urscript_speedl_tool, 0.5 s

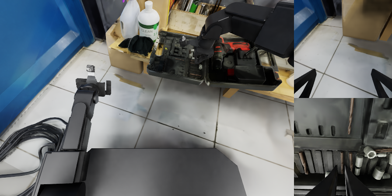R 236 446 457, -2 100 0, 17 0 99, 13. L -243 516 387, -9 53 84, 99 15 1, 99. Base. Camera 478, 0 87 50, 100 0 0

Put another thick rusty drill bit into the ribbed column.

speedl(in_tool([0.000, 0.009, 0.007, -0.03, 0.02, 0.00]), a=5) # right
rq_move(223) # right
speedl(in_tool([0.000, 0.000, 0.000, 0.00, 0.00, 0.00]), a=5) # left
rq_move(3) # left
set_base([0.000, 0.000, 0.000])
